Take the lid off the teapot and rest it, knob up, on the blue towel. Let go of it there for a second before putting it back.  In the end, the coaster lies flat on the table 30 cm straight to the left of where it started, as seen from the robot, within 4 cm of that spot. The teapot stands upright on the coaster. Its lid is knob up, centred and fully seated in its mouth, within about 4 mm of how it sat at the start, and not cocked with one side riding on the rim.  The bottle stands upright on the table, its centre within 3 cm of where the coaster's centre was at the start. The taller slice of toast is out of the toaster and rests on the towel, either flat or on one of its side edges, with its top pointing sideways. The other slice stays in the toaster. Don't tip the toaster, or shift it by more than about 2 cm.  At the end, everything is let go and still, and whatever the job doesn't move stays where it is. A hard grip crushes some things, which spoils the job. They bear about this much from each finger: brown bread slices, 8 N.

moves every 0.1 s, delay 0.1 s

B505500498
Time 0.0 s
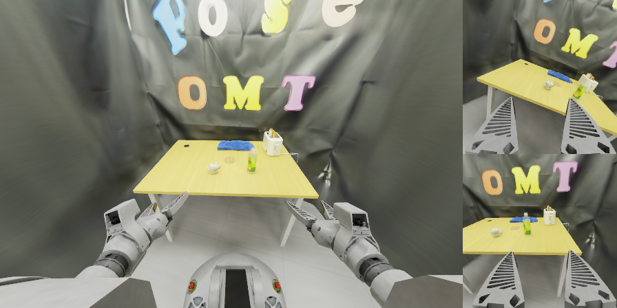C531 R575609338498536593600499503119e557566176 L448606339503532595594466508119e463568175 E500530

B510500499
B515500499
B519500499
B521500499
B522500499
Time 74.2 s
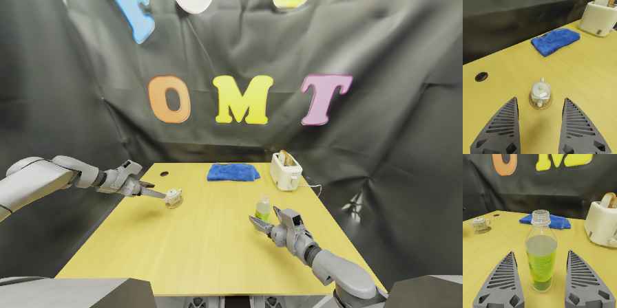C531 R539637346464542583592500539119e570588190 L411632370540577549578498438104e384553246 E500530

R498501506
R498501506
R499501504
R500501502
hold
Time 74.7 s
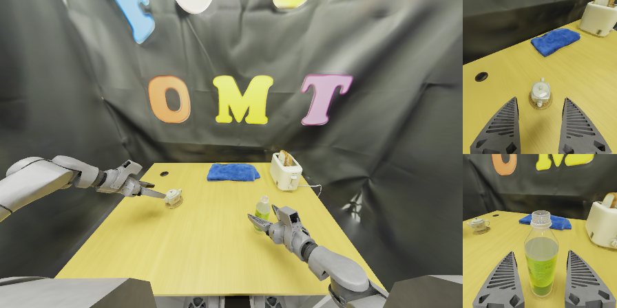C531 R539637348464542583592500539119e570590192 L411632370540577549578498438104e384553246 E500530

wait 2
R500499500500500500495
R500499500500500500495
R500499500500499500493
R500499500500499500493
R500499501500500500493
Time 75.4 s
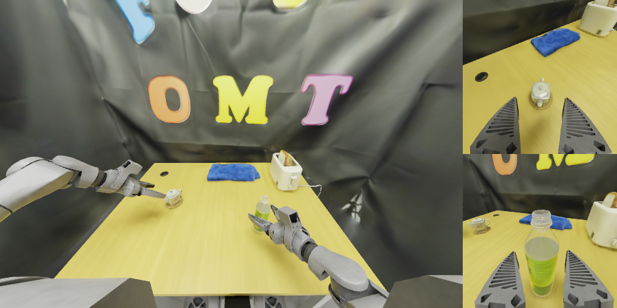C531 R538638348464542583592500540109e570590192 L411632370540577549578498438104e384553246 E500530

R499499500500500500493
R499500500500500500493
R500500500500500500493
R500500500500500500493
R500500500500500500493
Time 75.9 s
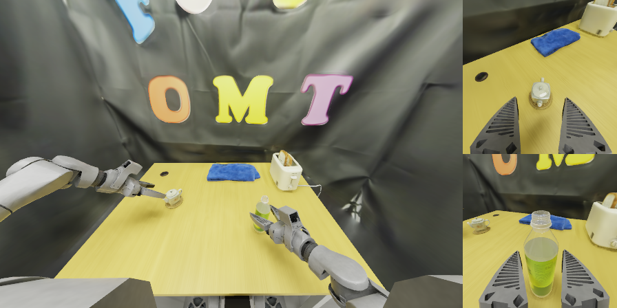C531 R539637348464542583592500540094e570590193 L411632370540577549578498438104e384553246 E500530

R500500500500500500493
R500500500500500500493
R500500500500500500493
R500500500500500500493
R500500500500500500493
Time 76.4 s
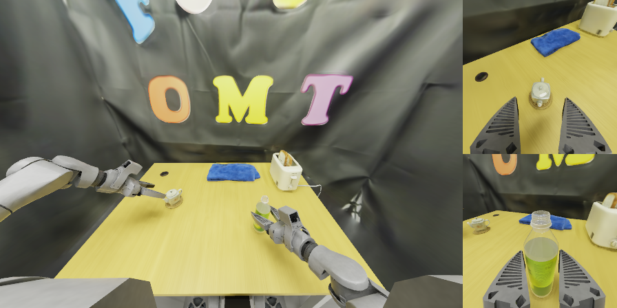C531 R539637348464542583592500540080e570590193 L411632370540577549578498438104e384553246 E500530

R500500500500500500493
R500500500500500500493
R500500500500500500493
R500500500500500500493
R500500500500500500493
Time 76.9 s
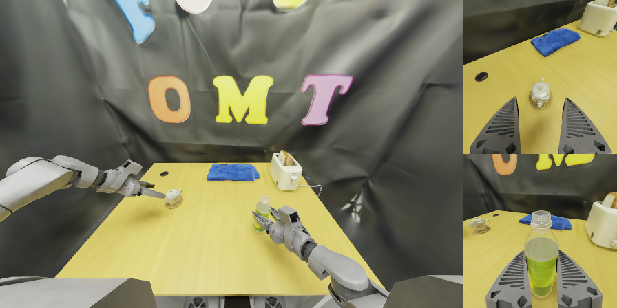C531 R539637348464542583592500540070e570590193 L411632370540577549578498438104e384553246 E500530

R500500500500500500495
R500500500500500500495
R500488500500500500507
R500475500
R500480500
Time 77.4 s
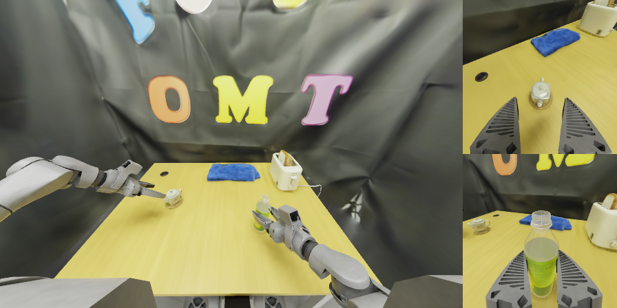C531 R538635348464543583592500540069e570590193 L411632370540577549578498438104e384553246 E500530

R500493500
hold
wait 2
R489499510
R477499519500499500500
R481498519
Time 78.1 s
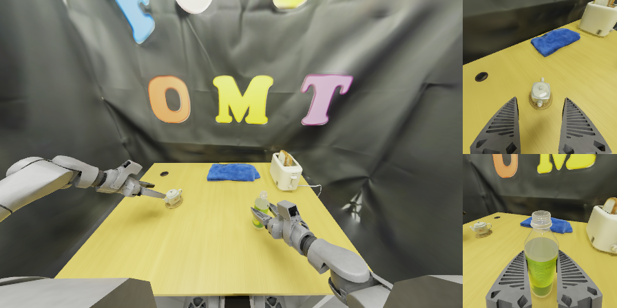C531 R535632350464543583592500540069e569592195 L411632370540577549578498438104e384553246 E500530

R483498521501499499500
R477500523501498499500
R474498527
R485497519
R485497519500499500500
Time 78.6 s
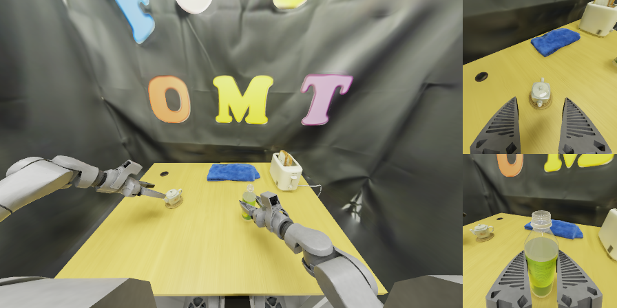C531 R523631360462543582590500543069e567600207 L411632370540577549578498438104e384553246 E500530

R478500522
R474498527501499500500
R485497518
R484497518501499500500
R477499522
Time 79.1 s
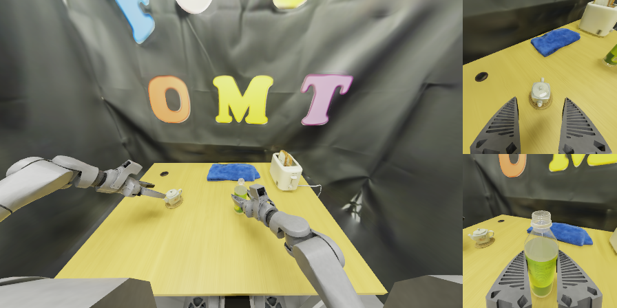C531 R513631369460542581590500545069e562604219 L411632370540577549578498438104e384553246 E500530

R473498527500499500500
R484497518
R484498518501499500500
R480502520
R479500521
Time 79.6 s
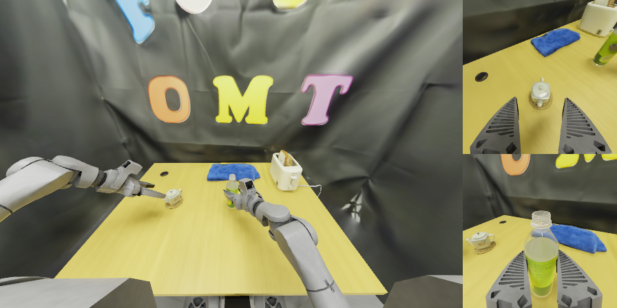C531 R503632378458543580589500546069e557606229 L411632370540577549578498438104e384553246 E500530

R483498518501499500500
R488501514
R490504510
R491505507
R493504506
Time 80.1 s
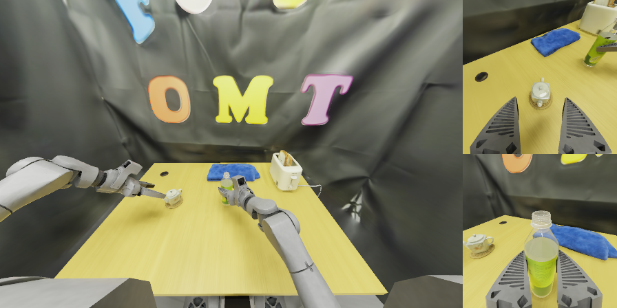C531 R496635384457543579588500547069e554607236 L411632370540577549578498438104e384553246 E500530

R495502505
R495501505
R496501504
R496501504
R495501504
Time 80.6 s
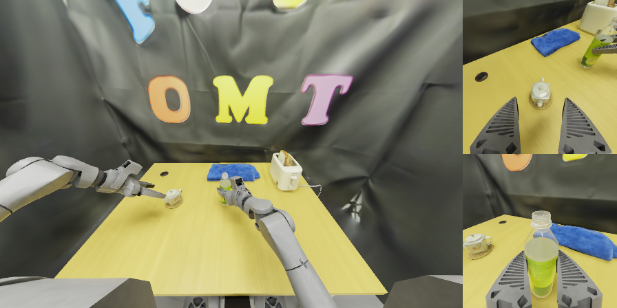C531 R494637386457543579588500547069e553606238 L411632370540577549578498438104e384553246 E500530

R496500504
R497499502
hold
hold
hold
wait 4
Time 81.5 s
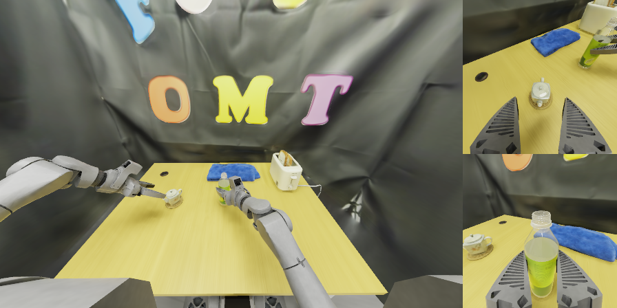C531 R493637387457543580588500547069e552606238 L411632370540577549578498438104e384553246 E500530

R500500501500500500540
R500500501500500500540
R501500500500500500530
R501500500500500500511
R501500500500500500505
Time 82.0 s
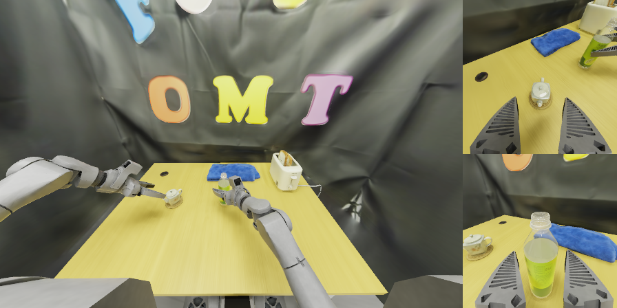C531 R493637387457542580588500547112e552606238 L411632370540577549578498438104e384553246 E500530

hold
R500500500
hold
R507496487
R514492474
R512500477
R514501477
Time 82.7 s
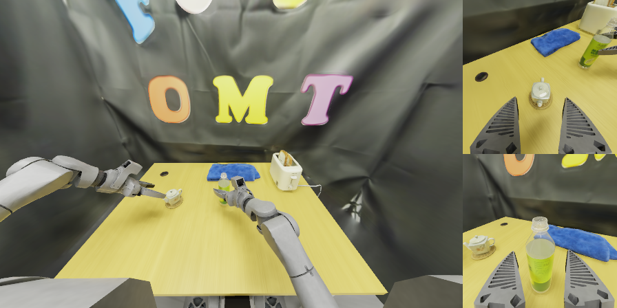C531 R495633382457541580588500548114e554606234 L411632370540577549578498438104e384553246 E500530

R519496473
R522495468
R514500478
R519499493499502499500
R528493503500504500500
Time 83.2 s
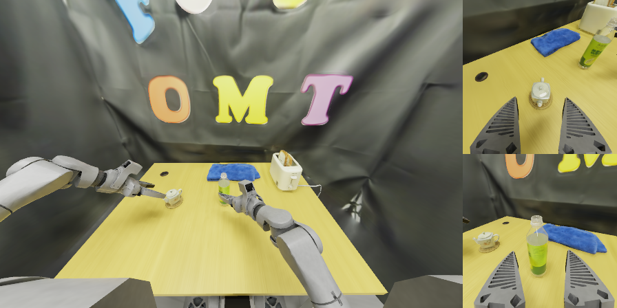C531 R504629373458541581588499547114e559605224 L411632370540577549578498438104e384553246 E500530

R532490505500504500500
R518496501
R516497505499502500500
R524494512499503501500
R529488517500504501500
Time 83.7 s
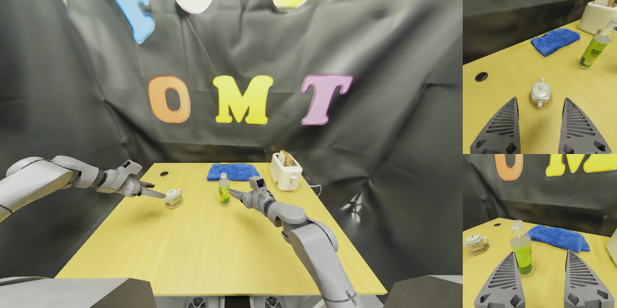C531 R517625376462541583591499542114e561606225 L411632370540577549578498438104e384553246 E500530

R517491512
R517492512500503500500
R524490515500504500500
R528487518501504501500
R517491512
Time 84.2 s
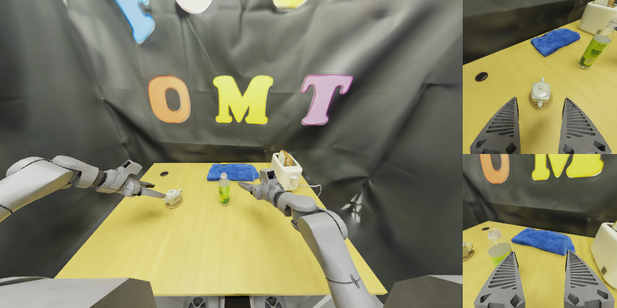C531 R529620384468540586593499536114e561607232 L411632370540577549578498438104e384553246 E500530

R517493511500502501500
R524492515500503500500
R528489518500504500500
R517493512
R517494512500502501500
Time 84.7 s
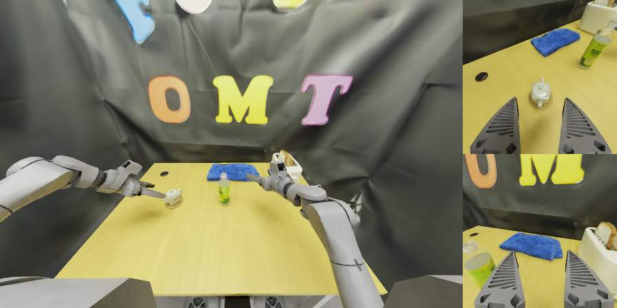C531 R541615391472539588595498531114e562608240 L411632370540577549578498438104e384553246 E500530

R524493516500503501500
R529491519500504500500
R517494512
R518494513500503501483
R525494517500504501483
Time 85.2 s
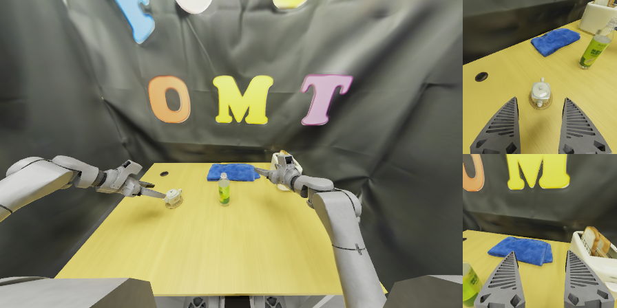C531 R552611398477538590597499526109e564608248 L411632370540577549578498438104e384553246 E500530

R528492520501504501492
R516495513
R517494514500502500500
R524493518500503500500
R530493521501504500500
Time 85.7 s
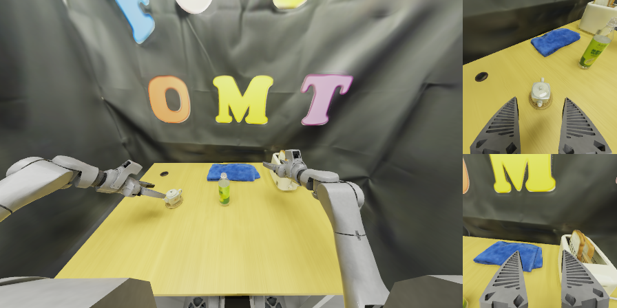C531 R564608406482537591598499520095e565607255 L411632370540577549578498438104e384553246 E500530

R518496514
R517495515501502501488
R524495519500503501488
R529494522501504500495
R518495515
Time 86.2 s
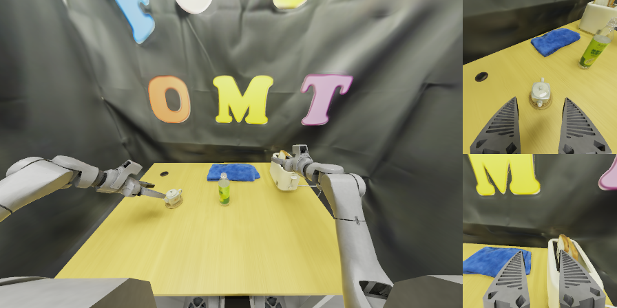C531 R576606415487536592599499514082e568606264 L411632370540577549578498438104e384553246 E500530

R518495515501503500478
R523496518500503501478
R524495519501503501490
R518495516501503500500
R514496512
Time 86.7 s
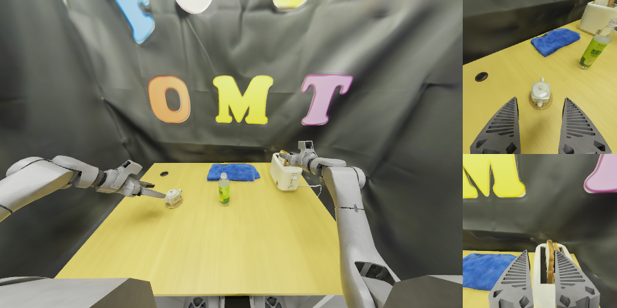C531 R587604423492535593600499509058e570603271 L411632370540577549578498438104e384553246 E500530

R513497510
R511497508500502500500
R508498507
R507499505
R507500504
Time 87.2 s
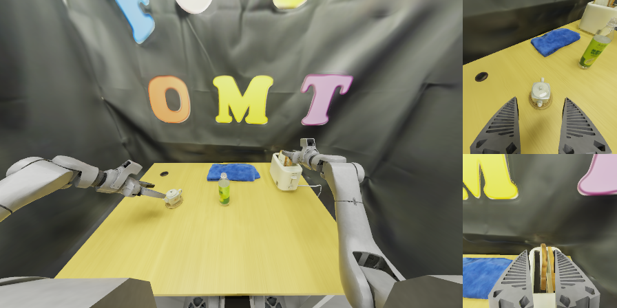C531 R592603427494535594600499507058e571602276 L411632370540577549578498438104e384553246 E500530

R505499504
R504499504501501500500
R504498504
R505500503
R504500502
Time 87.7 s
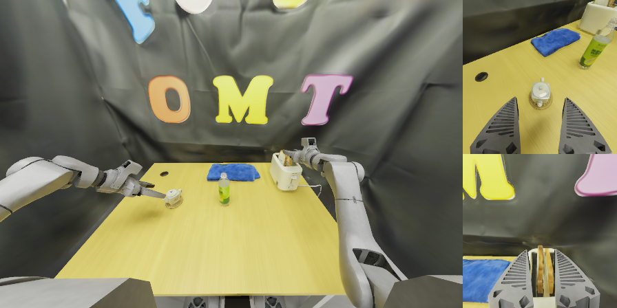C531 R594602429495534594600499506058e572601277 L411632370540577549578498438104e384553246 E500530

hold
hold
hold
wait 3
R498504509500500501491
R498509518500499501491
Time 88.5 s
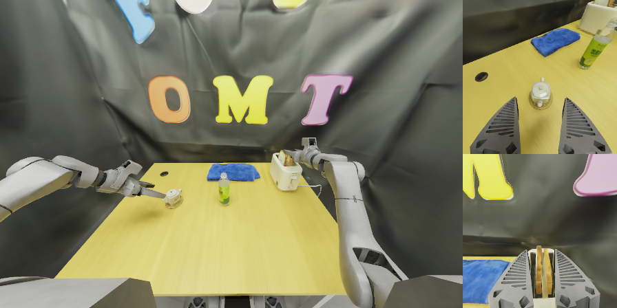C531 R595603430495534594600499506056e572601278 L411632370540577549578498438104e384553246 E500530

R496511521500499500482
R496510519500499500488
R497509516500499500495
R498507513
R498506509
